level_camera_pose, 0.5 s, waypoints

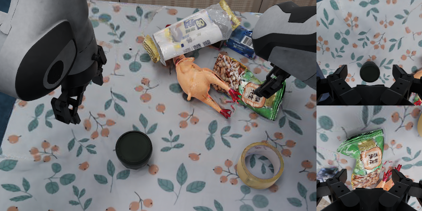R 253 783 483, -25 96 15, -53 -1 -85, 85. L -138 666 363, 1 100 -1, 40 0 92, 85. Camera 886, 0 88 47, 100 0 0
R563696371475596515447499415085 L465667341501600499540500592085

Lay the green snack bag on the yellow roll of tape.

R558718374475596515448500415085 L465667341501600499540501592085
